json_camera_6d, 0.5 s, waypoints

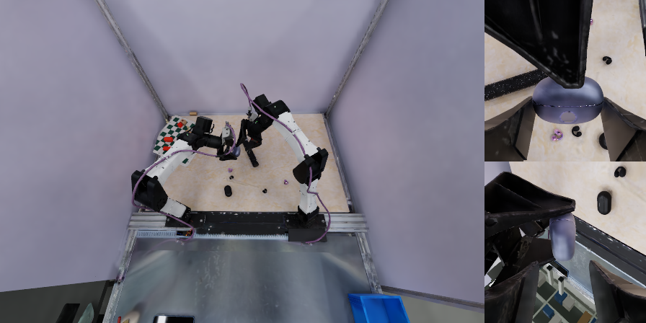R 1 -75 829, -63 42 66, 78 30 55, 52. L -35 -49 860, 92 18 34, 2 86 -51, 65. Camera 974, -4 -49 -87
{"right": {"position": [0.001, -0.075, 0.829], "rotation": [-0.034, -0.858, 0.513, 0.776, 0.300, 0.554], "gripper": 0.052}, "left": {"position": [-0.035, -0.049, 0.860], "rotation": [0.389, -0.477, -0.788, 0.021, 0.860, -0.510], "gripper": 0.065}}

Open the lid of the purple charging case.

{"right": {"position": [-0.016, -0.068, 0.848], "rotation": [-0.031, -0.878, 0.477, 0.791, 0.270, 0.549], "gripper": 0.051}, "left": {"position": [-0.034, -0.049, 0.859], "rotation": [0.390, -0.470, -0.792, 0.018, 0.863, -0.504], "gripper": 0.023}}
